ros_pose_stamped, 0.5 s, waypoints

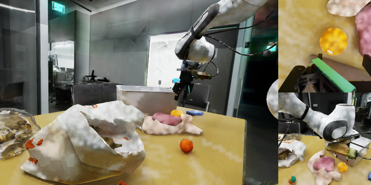R 500 -306 132, 18 -2 -98, 14 99 1, 72. Camera 84 473 267, 69 -71 -13, -71 -70 7
pose: {position: {x: 0.4996, y: -0.3058, z: 0.1318}, orientation: {x: 0.072, y: 0.993, z: -0.001, w: 0.091}}
gripper: {position: 0.0724}

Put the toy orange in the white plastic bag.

pose: {position: {x: 0.4991, y: -0.3137, z: 0.1155}, orientation: {x: 0.084, y: 0.993, z: -0.016, w: 0.086}}
gripper: {position: 0.0723}
